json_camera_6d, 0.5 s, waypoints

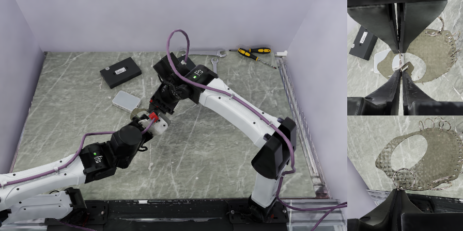R -70 -23 850, -45 13 89, 75 59 29, 1. L -95 12 841, 35 -62 70, 71 67 24, 3. Camera 952, 3 -51 -86
{"right": {"position": [-0.070, -0.023, 0.850], "rotation": [0.487, -0.794, 0.365, 0.751, 0.594, 0.288], "gripper": 0.001}, "left": {"position": [-0.095, 0.012, 0.841], "rotation": [0.614, -0.410, -0.674, 0.706, 0.667, 0.238], "gripper": 0.003}}

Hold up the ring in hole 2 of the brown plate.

{"right": {"position": [-0.071, -0.023, 0.850], "rotation": [0.483, -0.796, 0.366, 0.753, 0.590, 0.290], "gripper": 0.000}, "left": {"position": [-0.095, 0.012, 0.841], "rotation": [0.606, -0.410, -0.682, 0.708, 0.669, 0.226], "gripper": 0.000}}
